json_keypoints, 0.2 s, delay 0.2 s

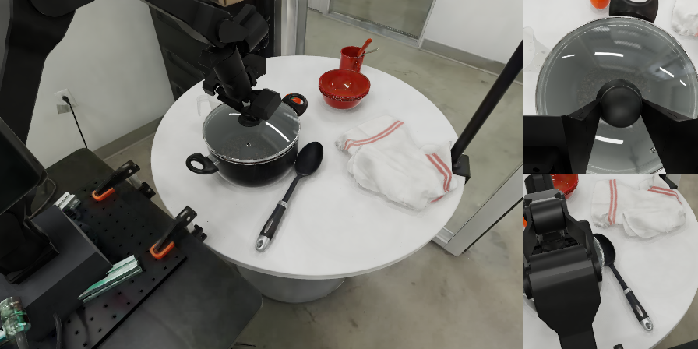R 495 1 159, 31 1 -95, 4 -100 0, 40. Camera 94 -403 599, 47 44 -76, 64 -76 -4
{"arm": {"points": [458.5, -0.8, 273.3, 494.3, 30.8, 159.1, 496.7, -29.4, 159.2]}}

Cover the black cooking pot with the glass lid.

{"arm": {"points": [458.4, -1.1, 264.1, 494.6, 10.5, 149.9, 495.6, -9.4, 149.9]}}
